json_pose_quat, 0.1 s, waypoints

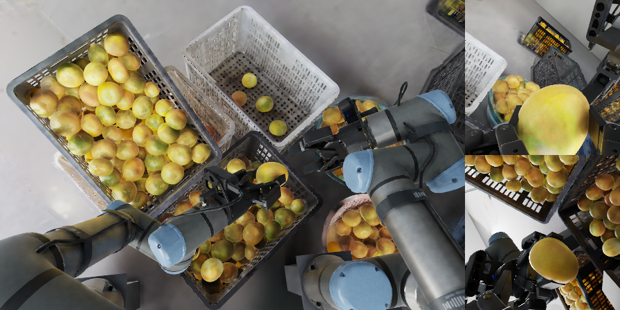R 289 -207 613, -15 84 -52, -26 -54 -80, 87. L 275 -155 578, 50 -81 -31, -55 -57 62, 60. Camera 93 5 1332, 30 -9 -95, -10 -99 6
{"right": {"position": [0.289, -0.207, 0.613], "rotation": [0.475, -0.867, 0.081, 0.131], "gripper": 0.087}, "left": {"position": [0.275, -0.155, 0.578], "rotation": [0.448, 0.798, -0.127, 0.383], "gripper": 0.060}}

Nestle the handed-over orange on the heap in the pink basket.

{"right": {"position": [0.279, -0.206, 0.613], "rotation": [0.480, -0.862, 0.091, 0.139], "gripper": 0.088}, "left": {"position": [0.275, -0.156, 0.578], "rotation": [0.449, 0.797, -0.125, 0.384], "gripper": 0.020}}
